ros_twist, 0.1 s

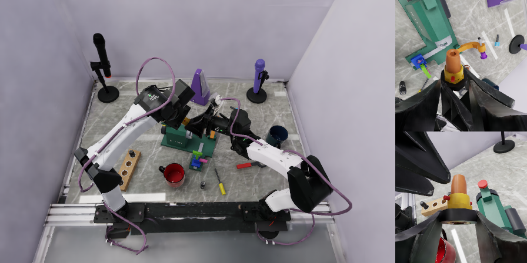R 291 13 266, 36 93 -1, 87 -34 -35, 46. L 288 53 310, 54 1 -84, 71 -54 46, 41. Camera -165 17 978, 51 -4 -86, -2 -100 3

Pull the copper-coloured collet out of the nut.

right_twist: {linear: {x: 0.000, y: 0.000, z: 0.000}, angular: {x: 0.00, y: 0.00, z: 0.00}}
right_gripper: {position: 0.000}
left_twist: {linear: {x: 0.023, y: 0.009, z: -0.068}, angular: {x: -0.02, y: -0.12, z: -0.06}}
left_gripper: {position: 0.041}
